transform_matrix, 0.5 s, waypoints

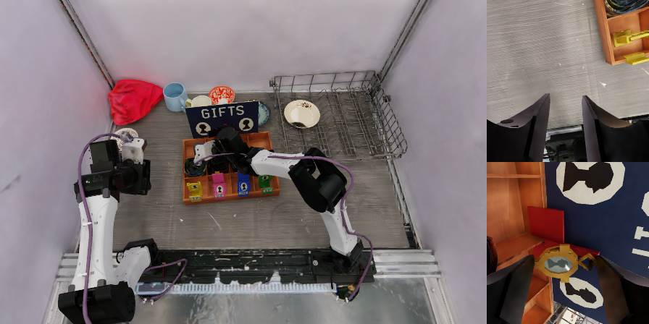R 439 78 113, 73 48 -48, 52 6 85, 68. L 208 318 194, 57 -9 -82, -17 -99 0, 33. Camera -167 -5 978, 50 1 -87, -1 -100 -2
right matrix: -0.440 0.523 0.729 0.439 0.873 0.061 0.484 0.078 0.209 0.850 -0.484 0.113; gripper: 0.068
left matrix: 0.808 -0.166 0.565 0.208 -0.137 -0.986 -0.094 0.318 0.573 -0.002 -0.820 0.194; gripper: 0.033

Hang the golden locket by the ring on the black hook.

right matrix: -0.441 0.523 0.729 0.438 0.875 0.069 0.479 0.077 0.201 0.849 -0.488 0.111; gripper: 0.084
left matrix: 0.808 -0.166 0.565 0.209 -0.137 -0.986 -0.094 0.318 0.572 -0.001 -0.820 0.194; gripper: 0.032
